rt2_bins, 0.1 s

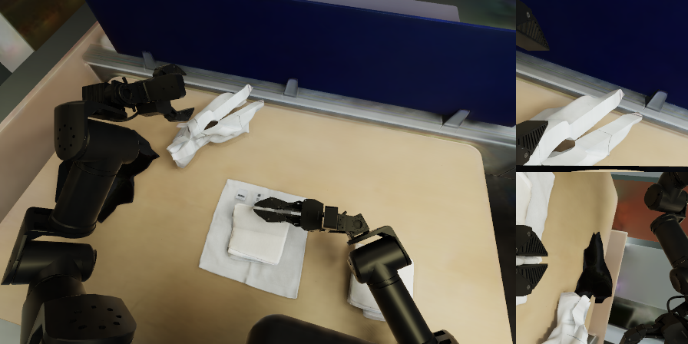R 354 117 107, -4 98 -21, 98 9 20, 9. L 583 390 255, 78 -9 -62, -61 -32 -72, 86. Camera 143 65 767, 43 12 -89, 26 -97 0

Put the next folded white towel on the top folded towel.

0 131 127 115 125 134 126 255 128 128 128 128 128 128 51
